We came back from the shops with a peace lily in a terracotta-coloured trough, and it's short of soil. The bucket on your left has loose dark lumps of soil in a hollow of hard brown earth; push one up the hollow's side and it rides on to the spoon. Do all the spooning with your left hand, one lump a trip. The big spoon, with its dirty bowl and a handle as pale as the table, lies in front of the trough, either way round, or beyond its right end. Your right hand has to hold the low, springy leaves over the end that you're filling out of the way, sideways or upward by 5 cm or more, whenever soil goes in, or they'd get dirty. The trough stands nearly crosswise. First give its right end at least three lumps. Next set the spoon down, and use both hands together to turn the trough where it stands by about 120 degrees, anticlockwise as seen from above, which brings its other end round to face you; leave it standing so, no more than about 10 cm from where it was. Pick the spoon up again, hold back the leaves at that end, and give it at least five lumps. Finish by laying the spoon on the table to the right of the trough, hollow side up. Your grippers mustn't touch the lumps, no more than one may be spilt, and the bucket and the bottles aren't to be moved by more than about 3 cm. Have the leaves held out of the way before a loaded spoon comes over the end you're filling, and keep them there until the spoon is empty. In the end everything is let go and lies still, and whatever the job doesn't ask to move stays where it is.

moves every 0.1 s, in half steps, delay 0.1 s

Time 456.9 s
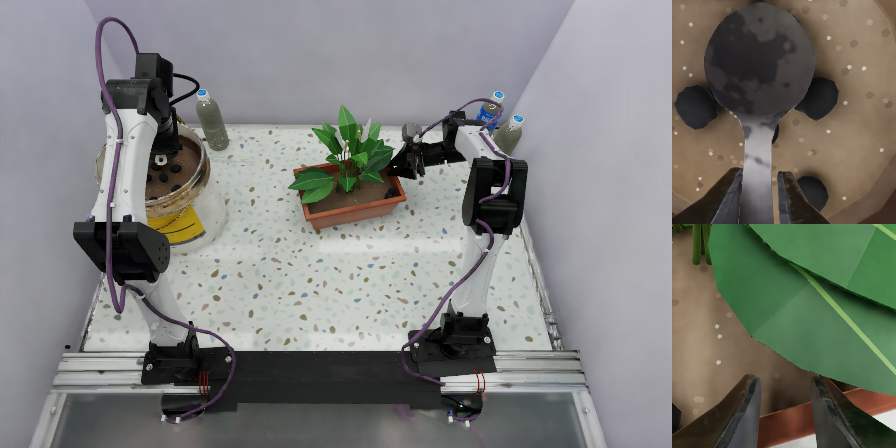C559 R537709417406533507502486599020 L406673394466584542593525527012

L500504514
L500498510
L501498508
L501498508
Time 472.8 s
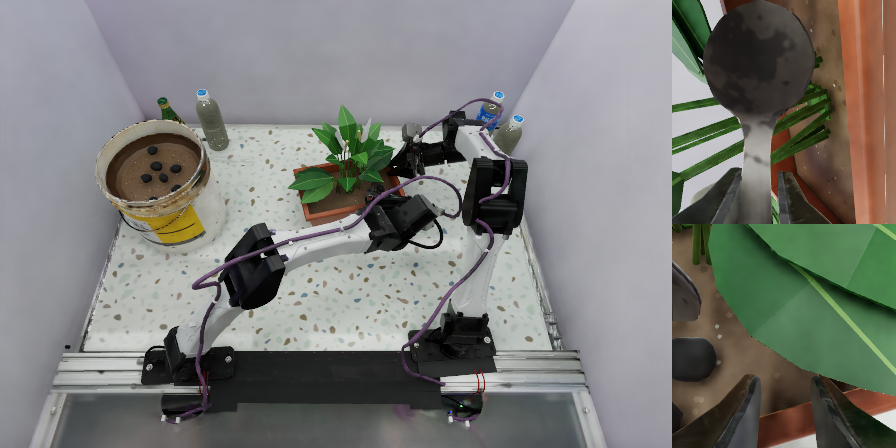C559 R537709417406533507502486599020 L527699389504548588496588452012

L486506500502496511490
L488510498501498508490
L492508497
L496508497
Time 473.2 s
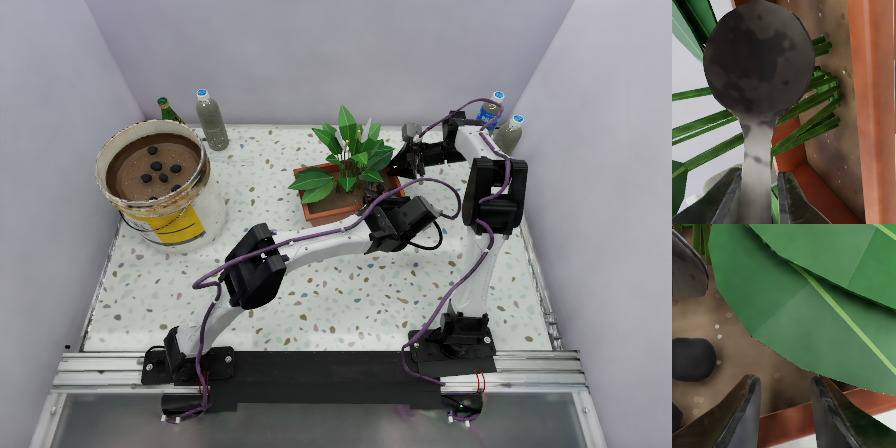C559 R537709417406533507502486599020 L525699390500546589493588454012

hold
hold
hold
R501504494504498499490 L490484486500496486490
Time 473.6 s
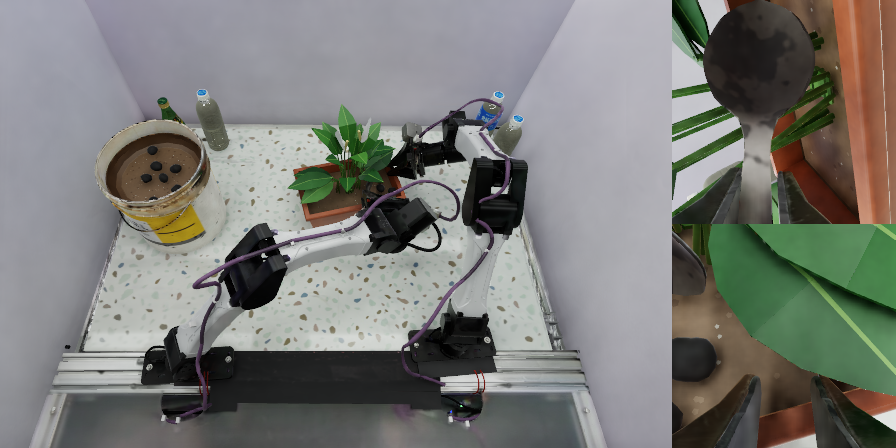C559 R537709417406533507502486599020 L525700389500547589492588454012

R502504490506498499490 L482470473501490472490
R502504486508498499489 L473460457501488458490
R502504486510496500500 L472432451502486441490
R502502486511498498492 L474414449500488429490
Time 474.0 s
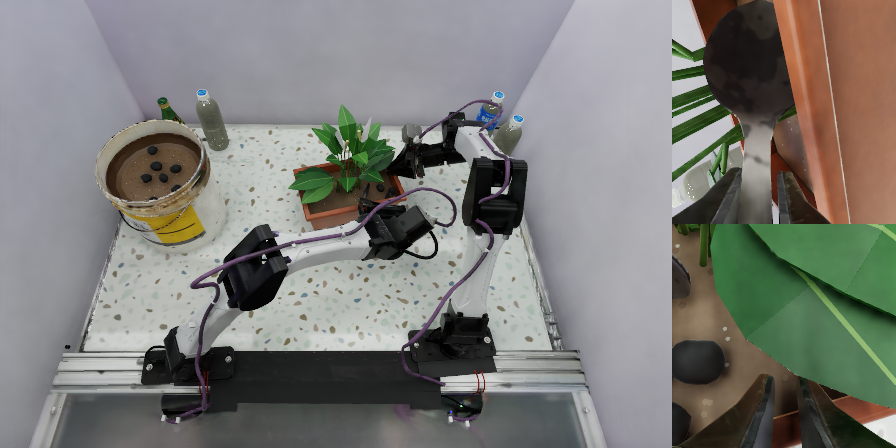C559 R536709416406533506502486599007 L522704386498549587495587451012

R504502490511498496500 L486414449497492422490
R508498489509500495500 L499440447491502423490
R512494490505500497500 L506468450484508426490
R519486485501502496500 L514490454480516430490
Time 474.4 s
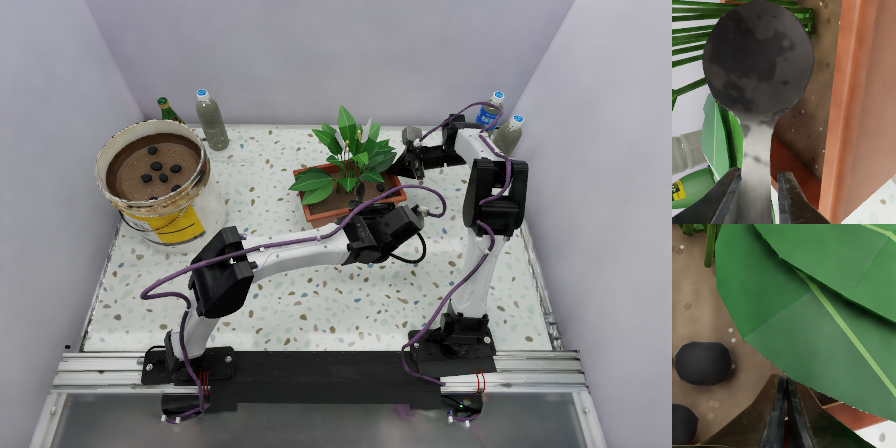C559 R536709415405532506501484599000 L516695378507548587519585452012

R526480478497504495500 L522496457477520431490
R546472479492516497500 L529496458476522429490
R568466479486528498500 L535490459476524427490
R585456480486542500500 L539492460474526427490
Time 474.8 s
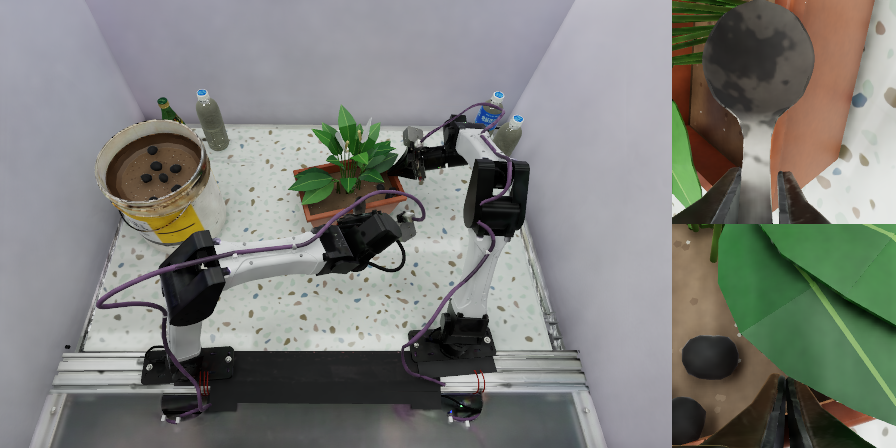C559 R538709414406533507502486599000 L515700371523554581533574442012

R590452483486550500500 L539492462476526427490
R584448486490554500500 L540490466476526427490
R569434489495552503500 L542486467476526427490
R555420489503550505500 L546484465476528425490
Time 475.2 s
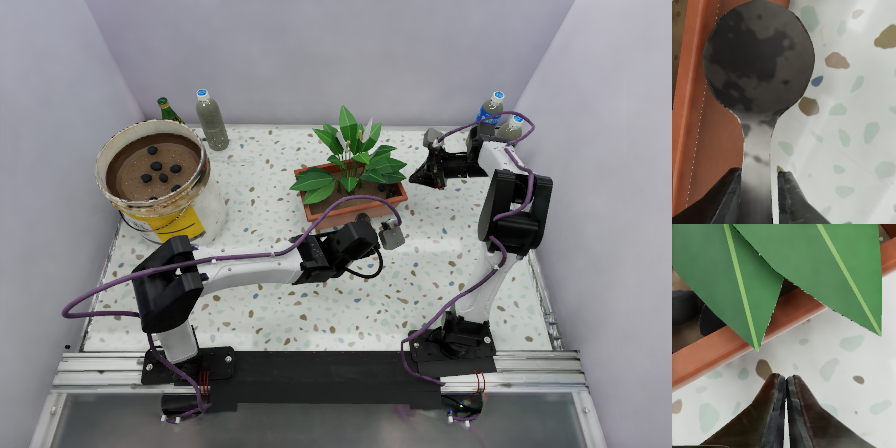C559 R553709410412540525526497596000 L514706365541557571541558430012

R554414491505550505500 L548480466477528423490
R555418489505552505500 L553480464477530423490
R557422487505552505500 L555476465479530423490
R555426485505550507500 L559474463479530421490
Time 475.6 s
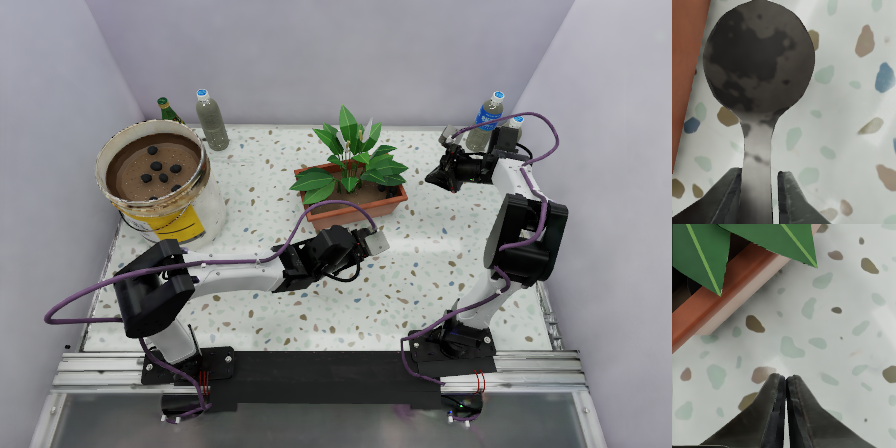C559 R562703407423544546551499586000 L514714360558555560546539420012

R558428483505550505500 L559472461481530422490
R558428483505550505500 L561478462481530422490
R556432479504550503500 L563486464483530422490
R554434479504548503500 L560504470485528433490
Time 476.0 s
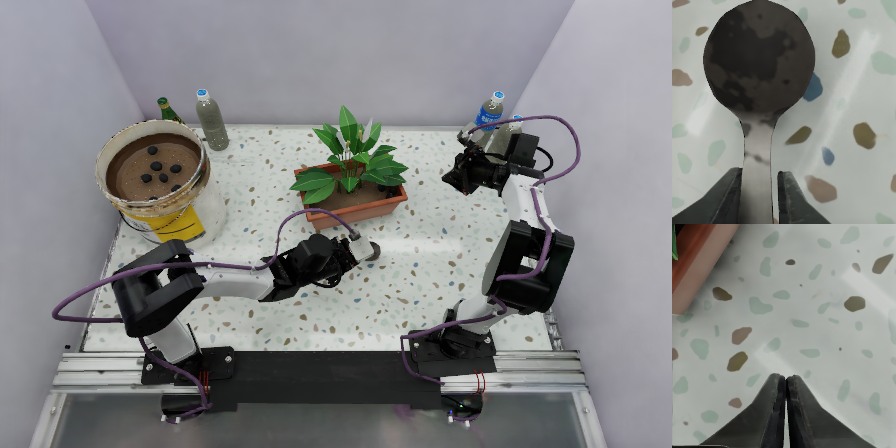C559 R572697404439547564572501569000 L516721355574545550547518414012

R550438478504544503500 L551512474489526443490
R538448482506534503500 L546488481496520453490
R533454483506530503500 L542468491501516458490
R527458482506526503500 L538464494504514464490
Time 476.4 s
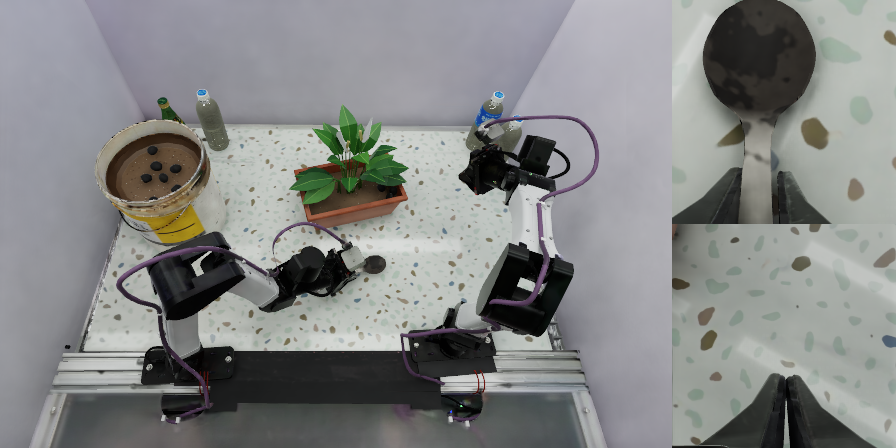C559 R581692402456550575586501551000 L519732352582538542544505410012

R525458482506524503500 L529474495503514470490
R515462484508516503500 L521478494502512476490
R502468486508506503500 L517478493502512478490
R495472491510500504500 L517478493501510480490
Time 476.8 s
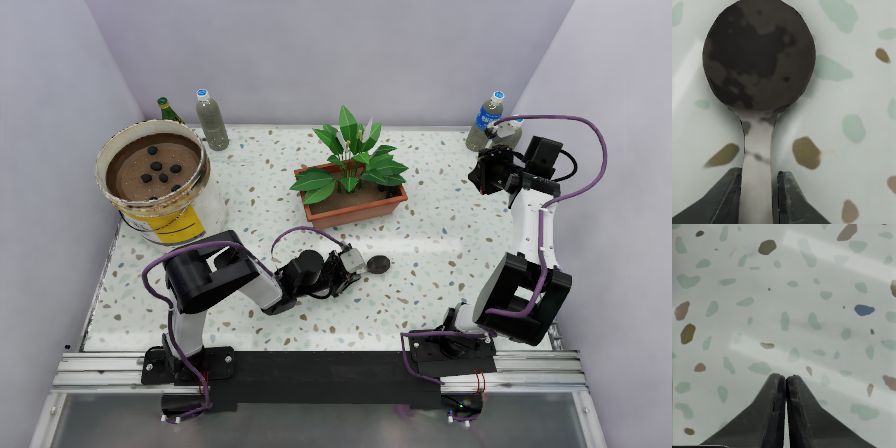C559 R586690400466552579592501539000 L521733352585532542543504410012

R491472492510496504500 L517482493499510482490
R491470494510496504500 L515488492499510482490
R489470494511496504500 L514492492499510484490
R489470494511494504500 L512498490498512486490
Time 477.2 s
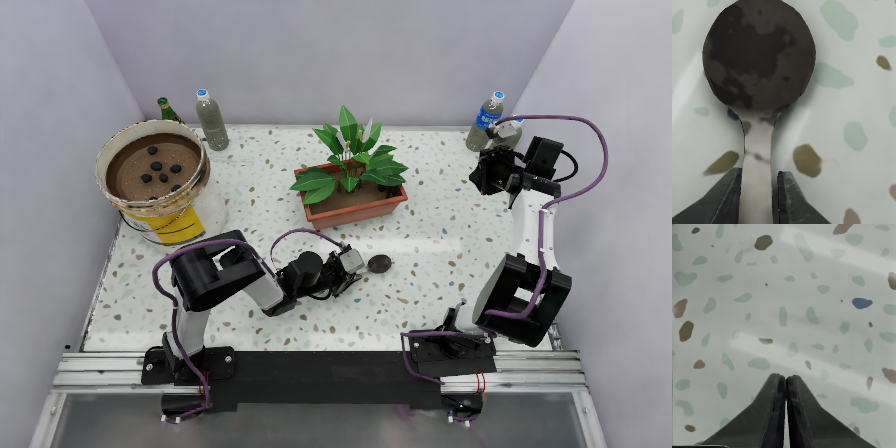C559 R586690400468552579593501537000 L522733352586529542543504410012

R489476496510494504500 L508498489496512489490
R490486500506494503500 L506498487495512491490
R493498503 L504500487495510493490
R497502504 L504500487495510493490
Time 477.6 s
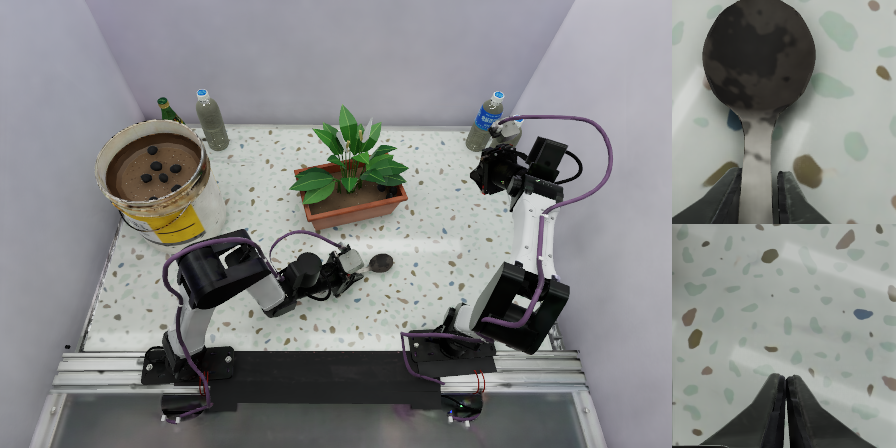C559 R585686399466548581592501539000 L523733353587526542543504410012

R499502504 L504500487495510495490
R501502504 L504500487493510495533
R501504504 L504500487495510495533
R501504504 L504500489495508495530
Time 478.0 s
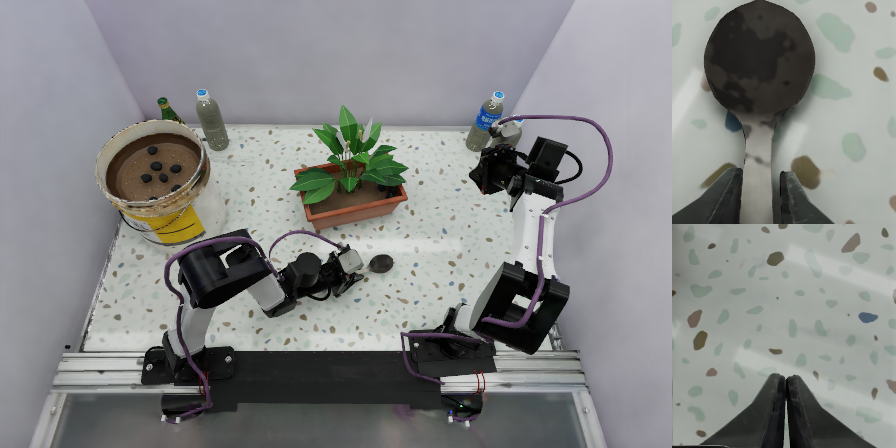C559 R585686399465548580592501539000 L523733352588525541542502409028

R501504504 L504500490496506497500
L501498494
hold
hold
